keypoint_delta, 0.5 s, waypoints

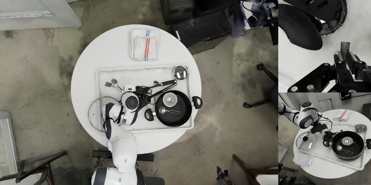R -83 1456 42, -13 98 15, -76 0 -65, 14. Camera 1526, 0 100 4, 100 0 0

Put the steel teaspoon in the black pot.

R642417473487503479519503487
